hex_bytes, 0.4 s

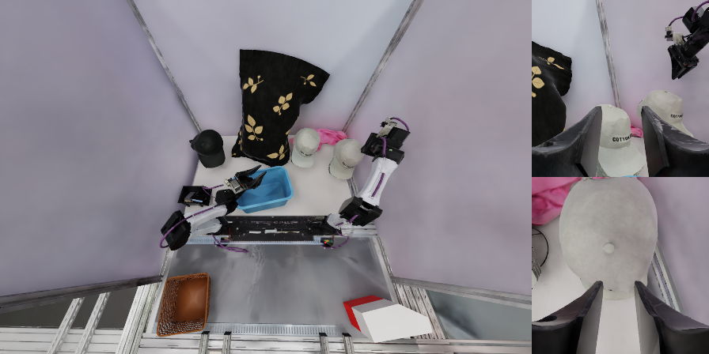R 510 623 511, 23 56 79, 94 7 -33, 30. L -41 582 362, 66 -65 38, 59 15 -79, 36. Camera 955, -2 87 49, 100 3 0

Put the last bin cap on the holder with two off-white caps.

7F880380C7F8801807A2D8008008008008008008FA
